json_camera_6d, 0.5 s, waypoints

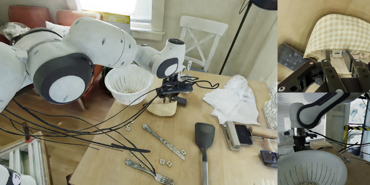R 156 42 855, 2 72 70, -99 9 -7, 30. Camera 688, -2 -72 -70
{"arm": {"position": [0.156, 0.042, 0.855], "rotation": [0.112, 0.691, -0.714, -0.994, 0.092, -0.067], "gripper": 0.030}}

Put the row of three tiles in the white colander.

{"arm": {"position": [0.131, 0.103, 0.756], "rotation": [-0.526, 0.597, -0.605, -0.850, -0.354, 0.390], "gripper": 0.030}}
